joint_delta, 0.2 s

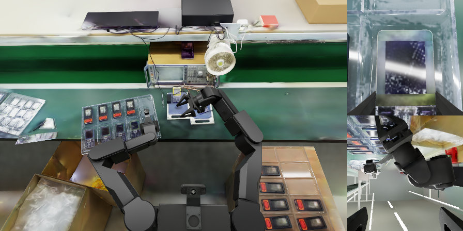R joints -91 12 74 -45 65 -69 -66, 518 51 966, -23 85 -47, -96 -27 -1, 70. L joints 81 -40 -84 106 73 79 -66, 529 233 777, 54 14 -83, 24 -97 0, 53. Camera -123 48 1860, 56 3 -83, 2 -100 -3

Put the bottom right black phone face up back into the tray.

L498500502500499500500488
